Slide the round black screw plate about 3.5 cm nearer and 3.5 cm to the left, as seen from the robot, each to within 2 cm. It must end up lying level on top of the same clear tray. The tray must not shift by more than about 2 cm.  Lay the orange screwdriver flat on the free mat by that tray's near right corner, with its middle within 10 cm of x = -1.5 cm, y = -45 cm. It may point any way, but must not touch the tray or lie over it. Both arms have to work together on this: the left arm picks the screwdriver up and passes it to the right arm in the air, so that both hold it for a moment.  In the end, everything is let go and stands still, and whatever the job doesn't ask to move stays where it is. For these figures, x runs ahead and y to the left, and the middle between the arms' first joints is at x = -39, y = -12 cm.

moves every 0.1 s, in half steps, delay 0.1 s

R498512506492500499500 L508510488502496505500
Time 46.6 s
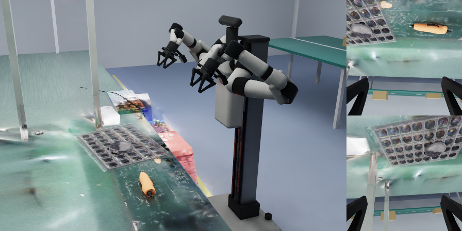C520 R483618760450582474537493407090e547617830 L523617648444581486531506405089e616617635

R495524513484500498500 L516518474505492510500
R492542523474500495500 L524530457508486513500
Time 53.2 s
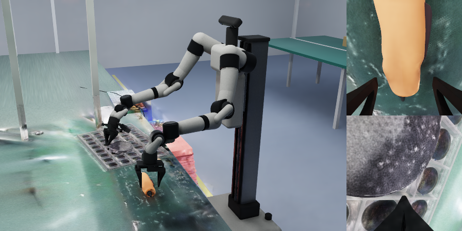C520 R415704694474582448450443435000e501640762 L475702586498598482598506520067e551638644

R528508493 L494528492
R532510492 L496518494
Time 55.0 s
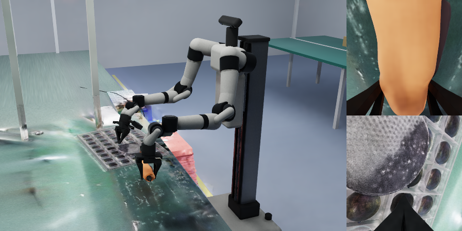C520 R432696690479583448445446437000e514653771 L473691593497598482597508524048e556643645

R513466534497510480514 L503468563
R518468534495508479506 L501470562500496500490
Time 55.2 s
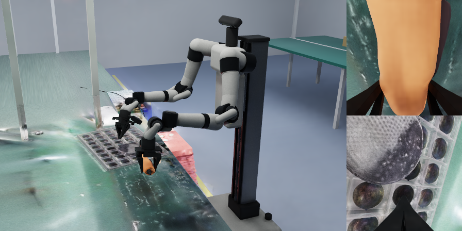C520 R433692692484583447439449439002e515654772 L473688600498598482597507525048e559645644

R517468536493510478511 L500476566500496500490
R520470535495510477505 L502478560
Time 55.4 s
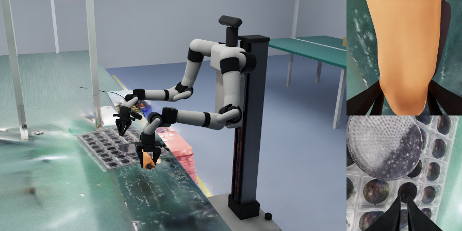C520 R435689695488583445434452442007e516655774 L473688609499599483597506525048e563643642

R523472531496510475516 L500472553497494501490
R523472531493510476511 L496470560
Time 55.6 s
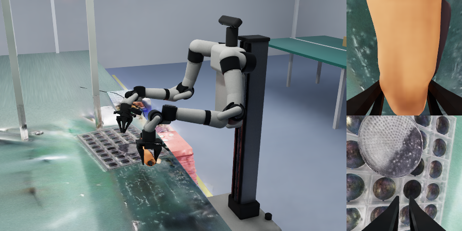C520 R437686698494583445428458445016e517656775 L473687614499598482596506528048e565640639

R523472531493510476517 L494474566
R527476533496510475511e501494539 L496482566499498502490e495458479
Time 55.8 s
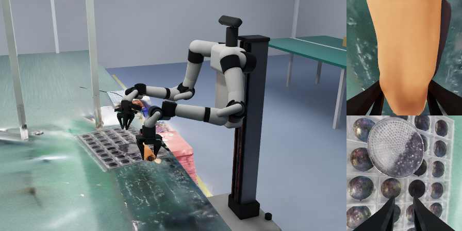C520 R439683701498582443423463449027e518656777 L473685622499598482596506528048e565637637

R528474529494510475517e498486548 L496482564e489458483
R527476531495508477511 L493478563497496503490
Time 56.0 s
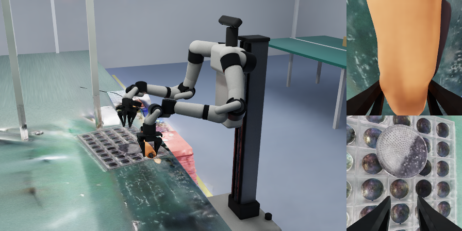C520 R442681704504581441417469453037e519656780 L474686630501599483596504528048e565634635

R527474525495508477517 L489478562497496503490
R526474522493510476512e500488536 L490480564e472464496
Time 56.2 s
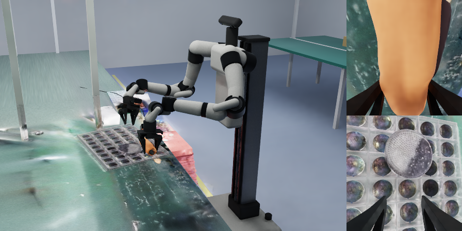C520 R445678705508579439414475455047e519655783 L474685635500598481595505530048e563631635

R531482521494510475517e499484544 L489482573501498503490
R531484521498510476511 L485480571
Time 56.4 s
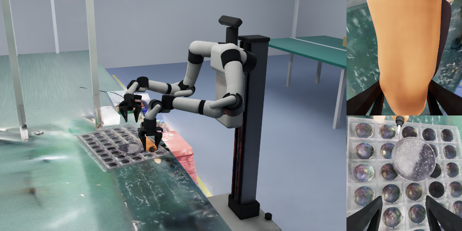C520 R448677708514577438410483459057e519654786 L474685643501598482595504530048e560629635

R533478508495508477513 L487482572
R537480504493508476508e500488530 L490484571499498504490e460466511
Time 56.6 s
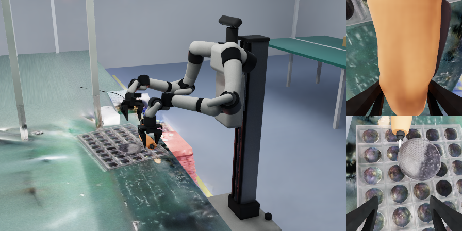C520 R451674708517575436408489462066e519653788 L473685651501598482595505531048e557627636

R522490504495506483505e494478536 L490486539e468466506
R516498502500504489500 L487484531
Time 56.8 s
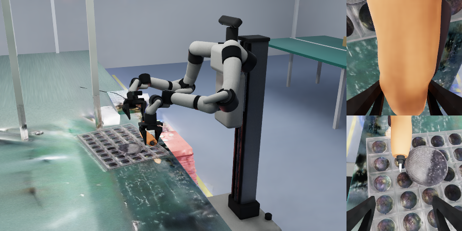C520 R454674709522572434407496465070e519652791 L474685658501598483595504530048e555624637

R513492492499504491500 L486484529
R519492488497504490500e491482520 L490490539
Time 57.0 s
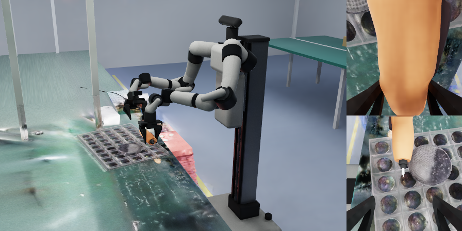C520 R455673708522572434406499467070e519651792 L472684658500598481595507532048e552623638

R517494489496502492500e489474526 L496494537e473472510
R504496499 L494492523e475464506
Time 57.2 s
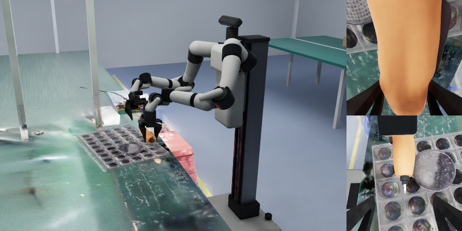C520 R458673706525569432406502467070e518650794 L473684664501598483595504531048e550622639

R497494503 L487484512
Re490478518 L487486512
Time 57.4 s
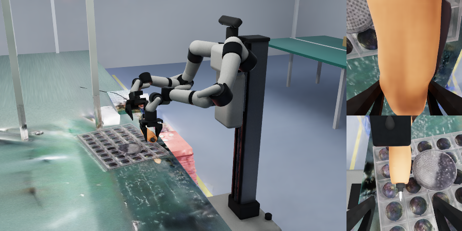C520 R457673707524570432405501467070e517648795 L472684665501598482595505531048e549619639

Re488472523 L495494515
R497496503 L497498514e481472506
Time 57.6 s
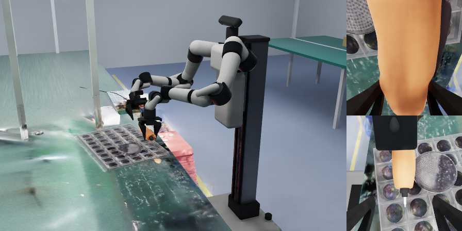C520 R458672706525569432406501467070e516646796 L472684667500598482595505531048e547618640

R494500504 L496494511e479464505
L488484509499496504490
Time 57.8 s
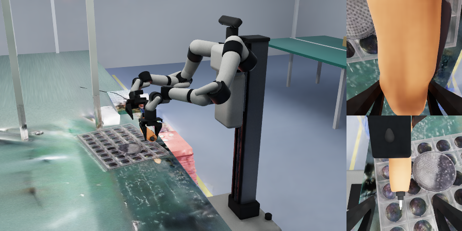C520 R457672706524570432406501467070e516645797 L474685668502598482595504531048e546616640

Re490478516 L487484508
Re490478516 L493492508
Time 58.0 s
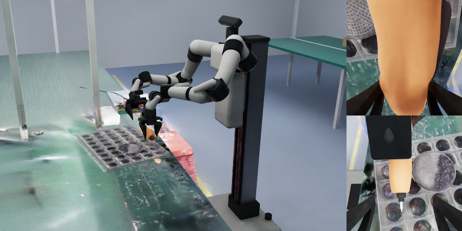C520 R457672706524569432405501468070e515644798 L472683669500598482594506532048e545615641

Le493486502
Le494484500
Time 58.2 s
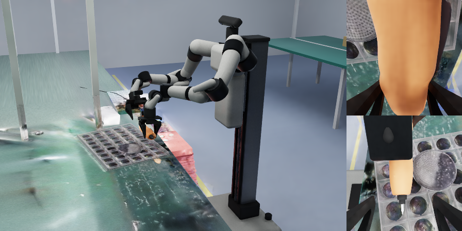C520 R457672707524570432405501468070e515643799 L472684670501598482595505532048e544614641

L494492498
L492490497
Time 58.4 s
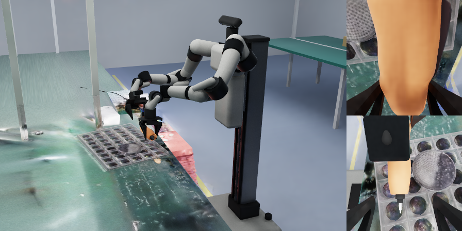C520 R457672707524570432405501468070e515643799 L472684669501598482595505532048e544614641

L496494499
L498496499
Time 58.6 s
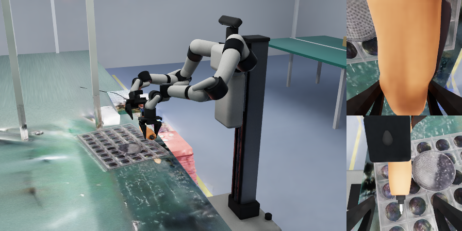C520 R457672706524569432405501467070e514643799 L472683669501598482594505532048e544613641

L496496499
L496498499
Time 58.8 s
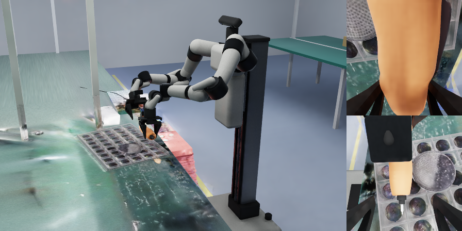C520 R457672706524569432405501467070e514643799 L472683669500598482594506533048e544613641

hold
hold
